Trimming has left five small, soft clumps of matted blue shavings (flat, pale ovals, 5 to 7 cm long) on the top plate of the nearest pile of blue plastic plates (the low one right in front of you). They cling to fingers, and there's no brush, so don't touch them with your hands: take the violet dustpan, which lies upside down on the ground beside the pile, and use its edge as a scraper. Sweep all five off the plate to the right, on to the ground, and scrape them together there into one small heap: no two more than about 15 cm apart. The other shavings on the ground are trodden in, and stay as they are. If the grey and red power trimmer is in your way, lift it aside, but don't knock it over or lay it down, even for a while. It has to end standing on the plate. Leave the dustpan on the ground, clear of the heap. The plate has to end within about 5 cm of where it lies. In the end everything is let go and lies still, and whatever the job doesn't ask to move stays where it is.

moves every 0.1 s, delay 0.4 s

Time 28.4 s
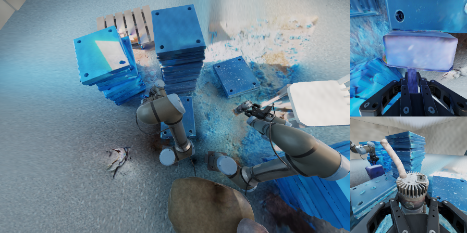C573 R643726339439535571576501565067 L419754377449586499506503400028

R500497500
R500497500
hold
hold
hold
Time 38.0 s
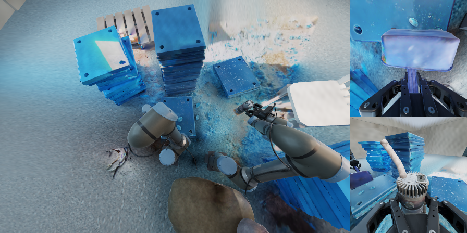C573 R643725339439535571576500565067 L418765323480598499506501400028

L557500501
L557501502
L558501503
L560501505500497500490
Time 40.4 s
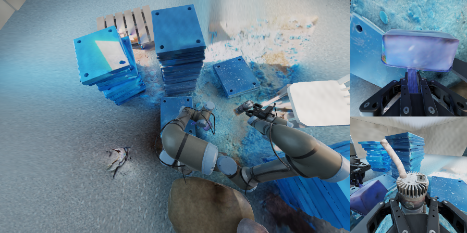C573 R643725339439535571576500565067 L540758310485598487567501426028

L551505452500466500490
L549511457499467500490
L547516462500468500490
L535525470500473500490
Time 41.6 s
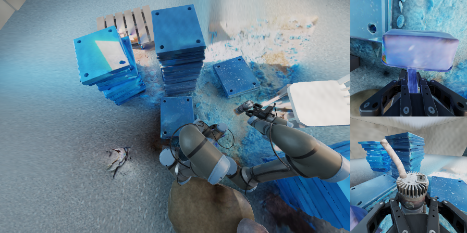C573 R643725339439535571576500565067 L579774267504598480598501522028

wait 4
L498509500
L497518500500499499490
L495530500
L495534501499498498490
L496531502
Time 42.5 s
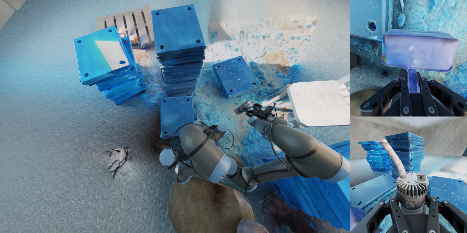C573 R643725339439535571576500565067 L579775267504598480597501523028

L498524503
L499514512
L499507521
L499502533
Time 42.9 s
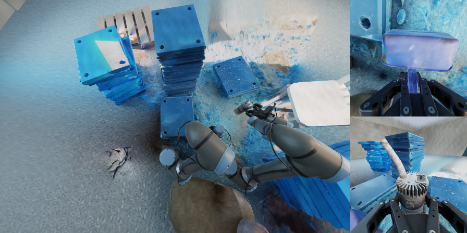C573 R643725339439535571576500565067 L578785266505598480597500524028

L498500538
L498500546
L497500549
L497500550
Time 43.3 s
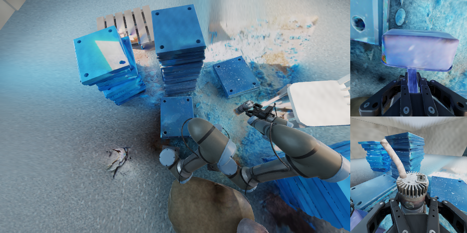C573 R643725339439535571576500565067 L577790270506598479597500525028

L497500550
L497500550
L497500550
L497500550
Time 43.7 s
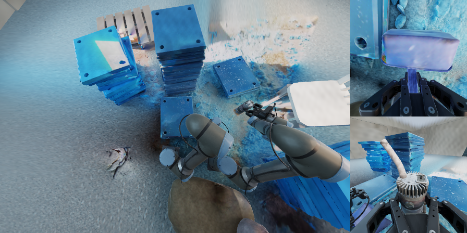C573 R643725339439535571576500565067 L577790288506598479597500525028

L497500550
L497500550
L496500550
L496500550
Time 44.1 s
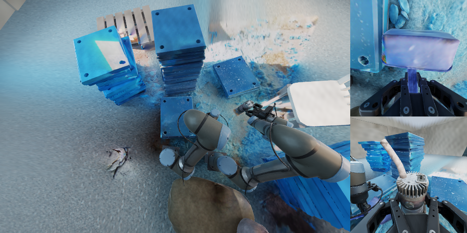C573 R643725339439535571576500565067 L576790303506598479597500525028

L496500550
L497500549
L496500549
L497499540
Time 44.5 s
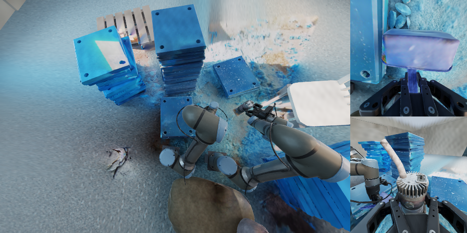C573 R643725339439535571576500565067 L576790323506598479597499525028

L497499532
L501489508
L504481491
L507464477
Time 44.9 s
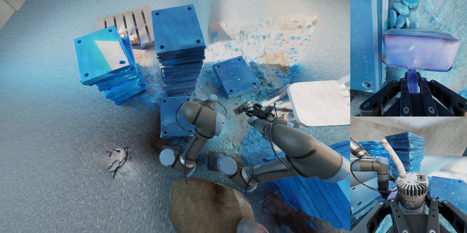C573 R643725339439535571576500565067 L575790338506598479597499525028

L510454476
L506439483
L502433489
L498429494
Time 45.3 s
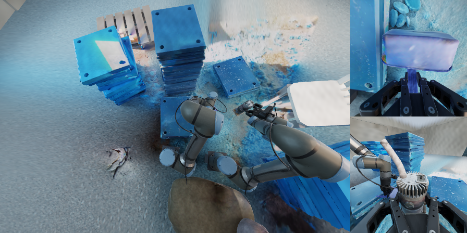C573 R643725339439535571576500565067 L576785338506598479597500525028

L496430494
L486442494
L476454495
L456473496
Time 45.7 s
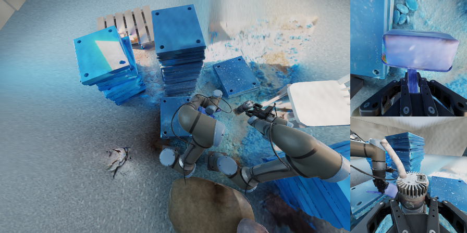C573 R643725339439535571576500565067 L577765333505598479597500525028

L444482496
L431493495
L428496495
L424499495
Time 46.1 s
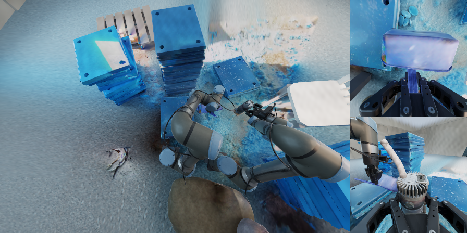C573 R643725339439535571576500565067 L570745331506598479597500525028

L425498495
L425498496
L425498495
L429499495
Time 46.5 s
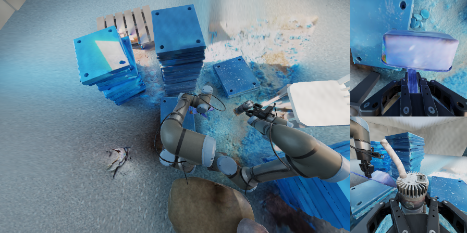C573 R643725339439535571576500565067 L545743328506598479597500525028

L434499495
L450499497
L463499498
L482499500
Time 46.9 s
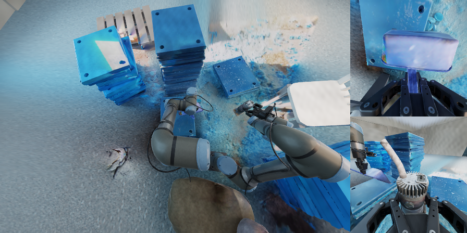C573 R643725339439535571576500565067 L518743326506598479597500525028

L492499500
L498499501
L499499501
L499499501
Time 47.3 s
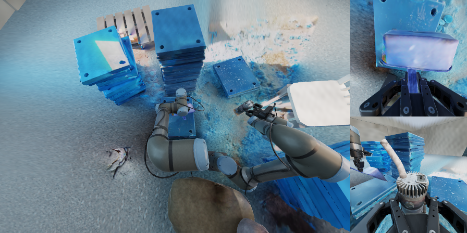C573 R643725339439535571576500565067 L504743325506598479597499525028

L499499501
L499499501
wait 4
R492502502500499500490 L489500499
R484504503500498500490 L479501498
R467508505500496501490 L458503496502500500490
R458512506500495501490 L446505495
R445514508500493501490 L432505494503500501490
R440515509500493500490 L428505494502500501490
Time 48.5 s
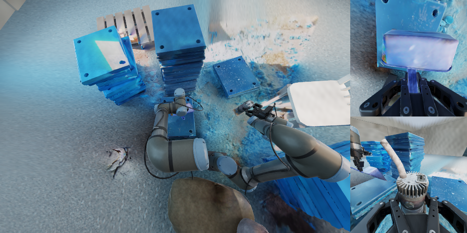C573 R641725340438534571575500566067 L500743325506598480597499525028

R435516509499492500490 L424505493503500501490
R435517509499493500490 L424506493503500501490
R435517510500492500490 L424506493503500501490
R435517510500493500490 L425506494503500501490
